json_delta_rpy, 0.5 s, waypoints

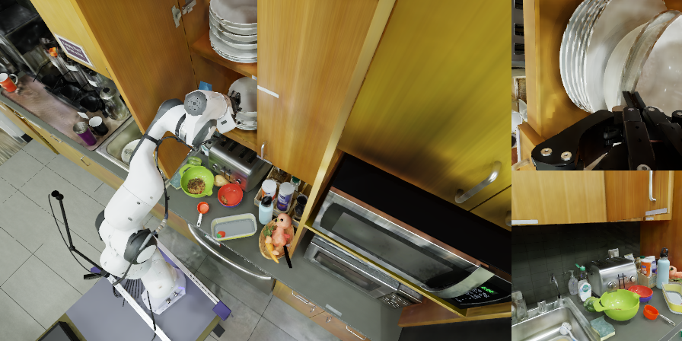R 630 63 679, 65 14 -74, 73 16 67, 4. Camera 65 -488 1566, 38 32 -87, 63 -77 0

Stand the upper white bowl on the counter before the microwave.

{"arm": {"position": {"x": -38.1, "y": 6.5, "z": 61.0}, "rotation": {"roll": 0.2, "pitch": -1.4, "yaw": 0.1}, "grip": 0.00}}
